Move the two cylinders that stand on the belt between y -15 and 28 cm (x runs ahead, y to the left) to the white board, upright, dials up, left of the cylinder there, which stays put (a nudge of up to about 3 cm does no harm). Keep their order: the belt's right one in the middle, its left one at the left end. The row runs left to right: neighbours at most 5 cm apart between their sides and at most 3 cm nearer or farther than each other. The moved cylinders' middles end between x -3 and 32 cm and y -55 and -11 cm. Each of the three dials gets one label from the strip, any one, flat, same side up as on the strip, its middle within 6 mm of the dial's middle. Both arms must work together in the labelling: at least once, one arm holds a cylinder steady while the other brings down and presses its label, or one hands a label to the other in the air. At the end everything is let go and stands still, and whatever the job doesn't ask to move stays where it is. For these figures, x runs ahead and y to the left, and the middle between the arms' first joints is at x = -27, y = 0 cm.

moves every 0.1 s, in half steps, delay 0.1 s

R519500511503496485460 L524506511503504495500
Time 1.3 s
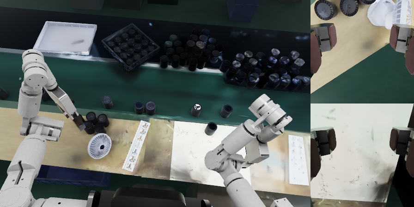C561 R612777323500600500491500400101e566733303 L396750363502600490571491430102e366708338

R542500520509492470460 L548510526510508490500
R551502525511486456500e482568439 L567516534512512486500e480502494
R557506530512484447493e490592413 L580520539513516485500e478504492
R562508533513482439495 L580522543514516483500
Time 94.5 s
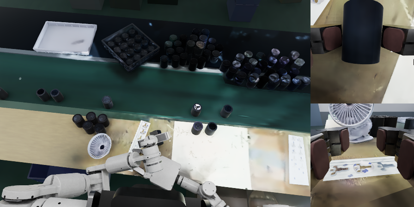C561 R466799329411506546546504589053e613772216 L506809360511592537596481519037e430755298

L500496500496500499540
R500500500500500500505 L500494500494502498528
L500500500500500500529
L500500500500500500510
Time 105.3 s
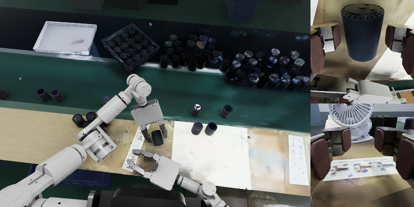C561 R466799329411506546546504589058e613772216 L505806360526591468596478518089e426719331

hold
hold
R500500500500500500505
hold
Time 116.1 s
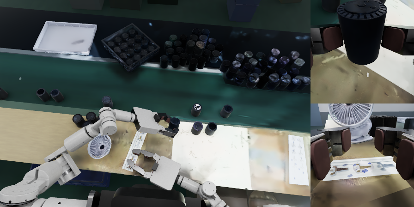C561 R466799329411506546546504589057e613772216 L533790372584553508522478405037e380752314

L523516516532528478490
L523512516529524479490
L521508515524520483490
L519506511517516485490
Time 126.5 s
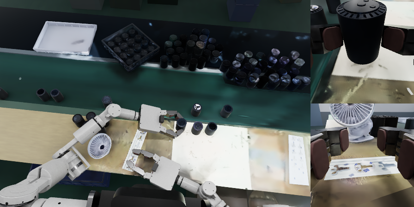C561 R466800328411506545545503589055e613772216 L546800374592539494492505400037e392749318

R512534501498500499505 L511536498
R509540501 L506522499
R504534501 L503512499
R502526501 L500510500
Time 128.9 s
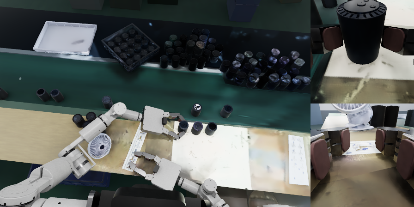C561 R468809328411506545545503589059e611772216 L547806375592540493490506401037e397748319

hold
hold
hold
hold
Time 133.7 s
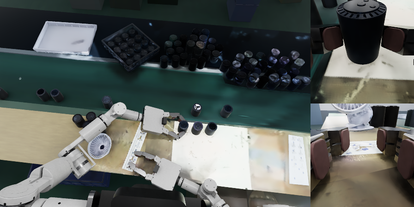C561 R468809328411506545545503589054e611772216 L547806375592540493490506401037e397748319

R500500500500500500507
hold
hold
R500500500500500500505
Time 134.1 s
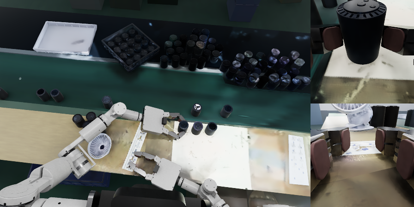C561 R468809328411506545545503589060e611772216 L547806375592540493490506401037e397748319

hold
hold
hold
hold
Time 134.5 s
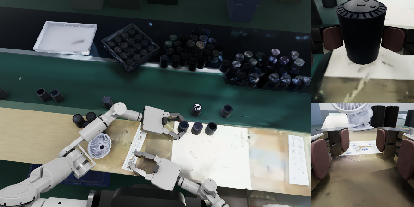C561 R468809328411506545545503589060e611772216 L547806375592540493490506401037e397748319

hold
hold
R500500500500500500507
hold
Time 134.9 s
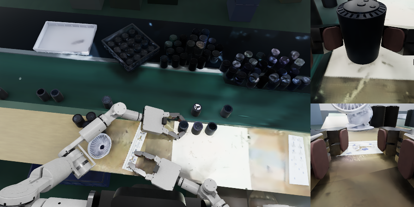C561 R468809328411506545545503589059e611772216 L547806375592540493490506401037e397748319

hold
R500500500500500500506
hold
hold
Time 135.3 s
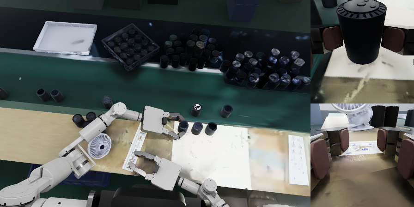C561 R468809328411506545545503589054e611772216 L547806375592540493490506401037e397748319

R500500500500500500505
hold
hold
hold
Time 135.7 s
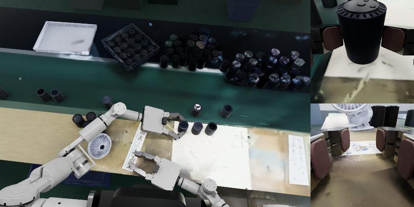C561 R468809328411506545545503589055e611772216 L547806375592540493490506401037e397748319

R500500500500500500506
hold
hold
R501500498500500500506
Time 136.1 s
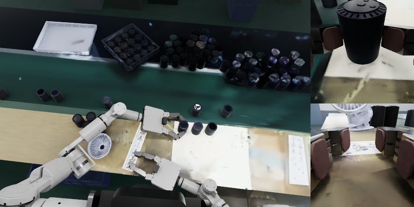C561 R468809328411506545545503589061e611772216 L547806375592540493490506401037e397748319

hold
hold
R500502500500500500505
hold
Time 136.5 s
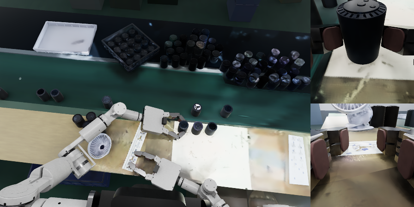C561 R468809328411506545545503589060e611772216 L547806375592540493490506401037e397748319

hold
hold
hold
hold
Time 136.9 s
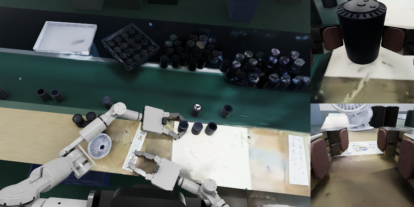C561 R468809328411506545545503589056e611772216 L547806375592540493490506401037e397748319

hold
R500500500500500500507
hold
hold
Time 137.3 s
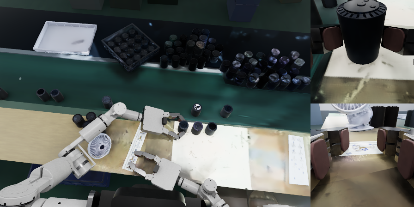C561 R468809328411506545545503589054e611772216 L547806375592540493490506401037e397748319

R500498500500500500506
hold
hold
R500500500500500500505
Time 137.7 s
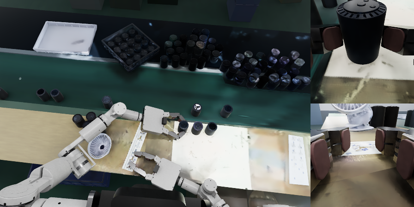C561 R468809328411506545545503589058e611772216 L547806375592540493490506401037e397748319

hold
hold
hold
R500500500500500500505
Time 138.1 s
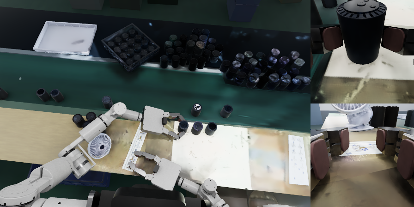C561 R468809328411506545545503589061e611772216 L547806375592540493490506401037e397748319

hold
R500502500
R500504500500500500505
hold
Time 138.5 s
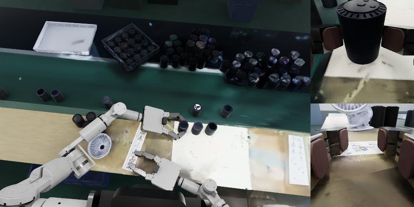C561 R468809328411506545545503589057e611772216 L547806375592540493490506401037e397748319

R500504500
R500504500500500500506
hold
R499502502
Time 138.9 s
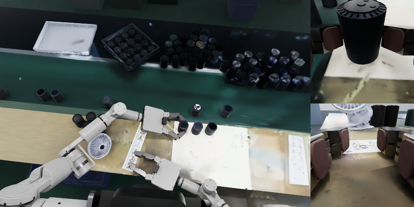C561 R468810328411506545545503589053e610772216 L547806375592540493490506401037e397748319

R500504500500500500506
hold
R500504500
R499504502
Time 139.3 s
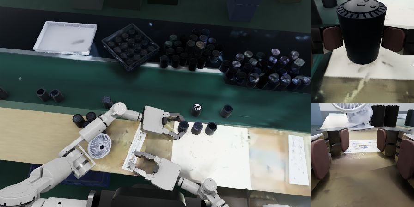C561 R468810328411506545545504589057e610772216 L547806375592540493490506401037e397748319

hold
R500504500
R500504500
R500500500
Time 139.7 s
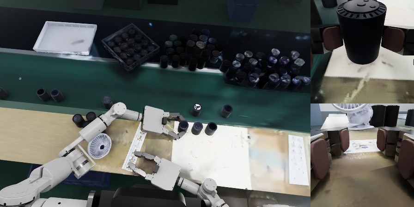C561 R468810328411506545545504589058e610772216 L547806375592540493490506401037e397748319

hold
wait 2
R500502500
hold
hold
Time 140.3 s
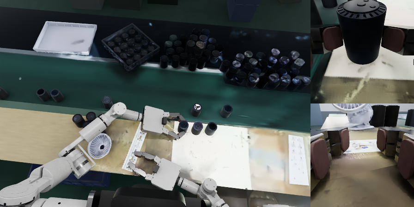C561 R468810328411506545545504589058e610772217 L547806375592540493490506401037e397748319

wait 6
R500500500500500500495
R500500500500500500495
R500500500500500500495
R500500500500500500495
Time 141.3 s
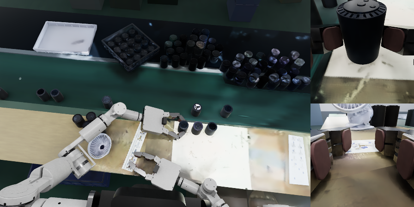C561 R468810328411506545545504589045e610772217 L547806375592540493490506401037e397748319

R500502500500500500509
R500504500
R500504500500500500514
hold
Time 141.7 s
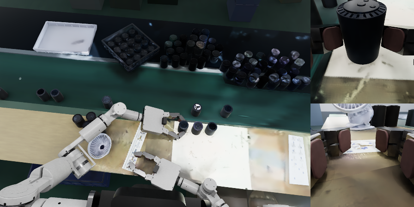C561 R467810328411505545545504589044e609772217 L547806375592540493490506401037e397748319

hold
R500500500500500500505
hold
R500500500500500500505
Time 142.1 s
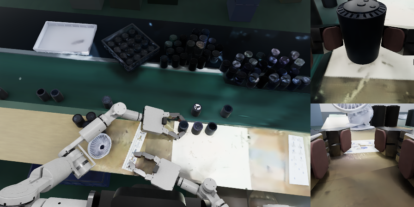C561 R467810328411505545545504589042e609772217 L547806375592540493490506401037e397748319

R500500500500500500505
hold
R500498500
R500498500
hold
hold
hold
R500502500
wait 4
R500496500
R500492500
R500484500
R500478500
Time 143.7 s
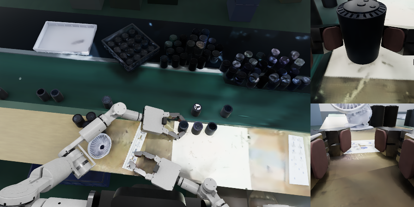C561 R468809329411506545546504589043e610772217 L547806375592540493490506401037e397748319

R500486500
hold
hold
hold
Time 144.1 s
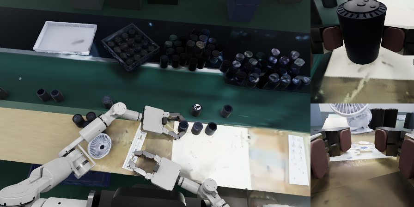C561 R468807329411506545546504589043e612772216 L547806375592540493490506401037e397748319

R506482502
R511464505
R534460507
R554464506
R575470508
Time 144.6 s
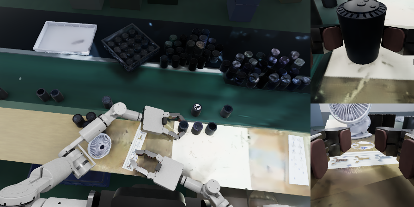C561 R474800329411506545545504589043e618770215 L547806375592540493490506401037e397748319

R588470510
R592474510
R594474512
R594474512
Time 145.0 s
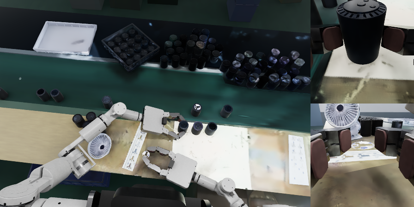C561 R493794332411506545546504589043e631765214 L547806375592540493490506401037e397748319

R594474512500498500500
R592472510
R593472513
R593474513
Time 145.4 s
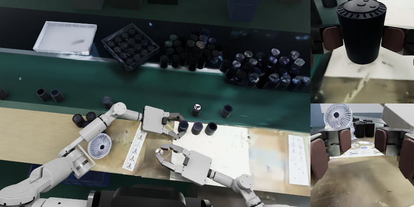C561 R512787334411505544545504589043e642759213 L547806375592540493490506401037e397748319

R592474510
R591472519
R591474527
R580476546e540478537
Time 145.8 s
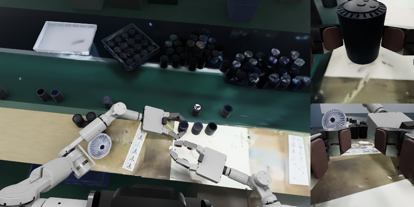C561 R531782337410505544544504590043e651753215 L547806375592540493490506401037e397748319

R570480563498498499500e536486557
R551484581498498496500
R534488592499498494500
R523488594499498494500
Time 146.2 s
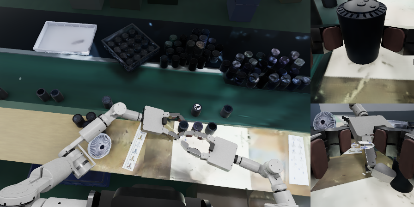C561 R542778353410508543543505590043e656751226 L547806375592540493490506401037e397748319

R516490596499500494500
R510494587
R508498576499498497500
R503510556e490502561
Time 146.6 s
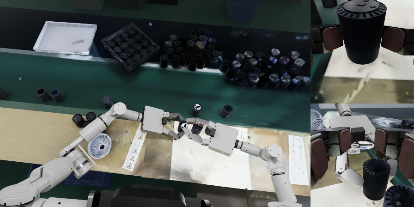C561 R545778371410511542543505590043e654753242 L547806375592540493490506401037e397748319

R499518540
R497516518
R497504505
hold
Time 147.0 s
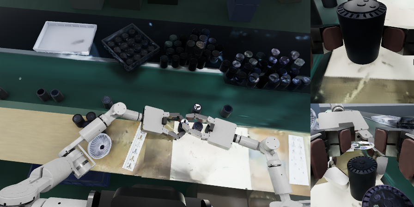C561 R545781376410512542543505590043e652754249 L547806375592540493490506401037e397748319

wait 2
R503516499
R505532496
R504536498
R501532498
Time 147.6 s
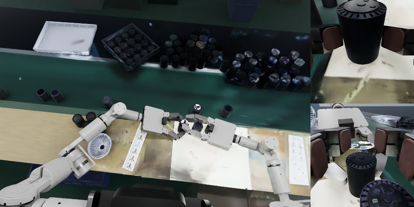C561 R546785376410512542543504590043e651755249 L547806375592540493490506401037e397748319

R501524498
R498518499
R498512499
R500508500
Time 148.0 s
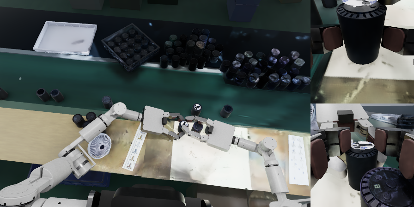C561 R546789375410512542543504590043e649756249 L547806375592540493490506401037e397748319

hold
hold
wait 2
R500500500500500500517
R500500500500500500517
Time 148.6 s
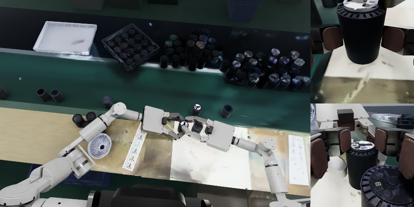C561 R546789375410512542543505590054e649756250 L547806375592540493490506401037e397748319

R500498500
hold
R500492500
R500484500
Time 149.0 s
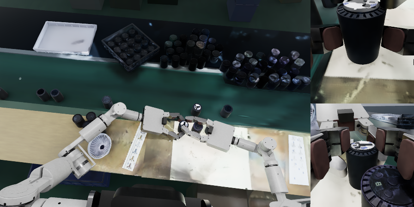C561 R546789375410511542543505590055e649756249 L547806375592540493490506401037e397748319

R498488499500500500505
R500496500
hold
R500500500500500500506
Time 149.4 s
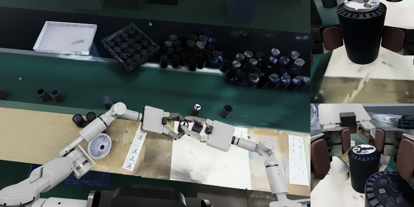C561 R545788374410511542542505591059e650756249 L547806375592540493490506401037e397748319

hold
hold
R500500500500500500469
R500500500500500500469
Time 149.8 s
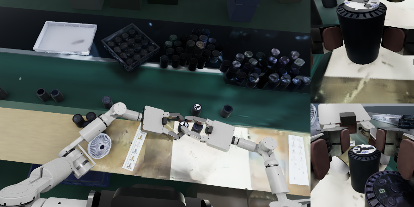C561 R545788375410511542542505591025e650756249 L547806375592540493490506401037e397748319

hold
R500502500
R500508500
R500510500
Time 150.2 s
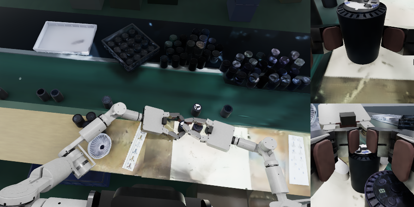C561 R546788375410512542543505590022e649756249 L547806375592540493490506401037e397748319

R500510500
R500508500
hold
hold
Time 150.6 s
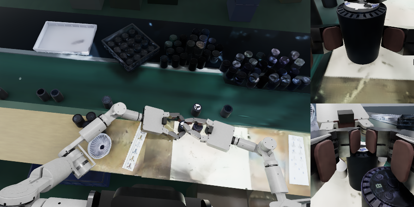C561 R546789375410511542543505590020e649756250 L547806375592540493490506401037e397748319

hold
hold
hold
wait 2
R500496500500500500538 L500500500500500500540
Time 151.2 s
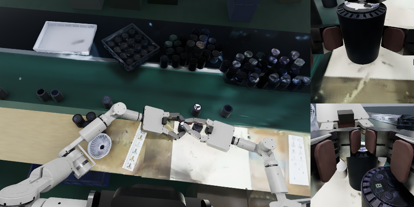C561 R546789375410511542543504590021e649756249 L547806375592540493490506401037e397748319

R500492500500500500538 L500500500500500500540
R500484500500500500514 L500498500500500500540
R500478500 L500498500500500500531
R500476500500500500506 L500498500500500500531
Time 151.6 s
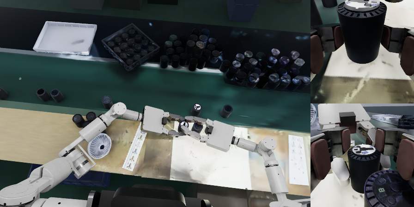C561 R545787374410511542542505590061e650756249 L547806375591540493490506401086e397748319

R500478500 L500498500500500500511
R500480500 L472480502
R500482500500500500505 L443458505
R500488500 L416440510
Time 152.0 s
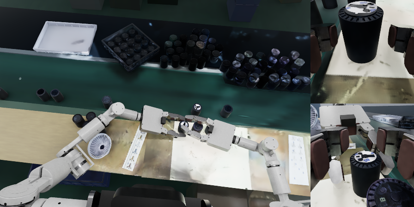C561 R545783374410512541542505591060e651755248 L542801375591540493490505401097e390747319

R500492500 L403428511
R470494498502510501500 L392422515499490512500
R442496496502518501500 L388418518498480523500
R409500483501524503500 L387416512501480527500
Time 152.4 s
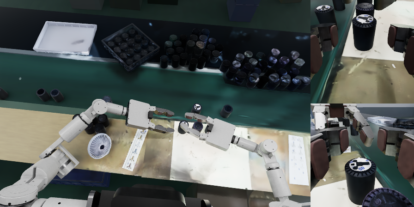C561 R540781375413511549549504587056e650756242 L520785377588547499498501400095e371743319

R393498487502530504500 L388416515501482527500
R390504480502526504506 L388412518502480526500
R400508482501522503500e456530469 L389412520502480526500
R407512484501520503500e418544460 L386420521499482526500
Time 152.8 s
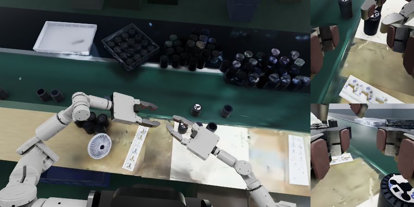C561 R521784375426510567567504574054e638763229 L497768380576564511513501401096e350724323

R405508483503516502507 L383424526500482524500
R388528486502522504500 L371436532501484523500e387264505
R375542491501528506500e259534406 L348454543500486524500e440388478
R385550491499522504506e314508442 L378456535499490516500
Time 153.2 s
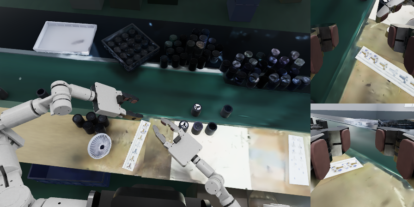C561 R499789373438507578578502562060e611771219 L470756386562577517524503403097e334692326

R396552489498520506500 L394460526498492513500
R433554495499510504500 L410472525498492513500e493500493
R456554496 L429474522499494509500e501518498
R481534499 L470488508
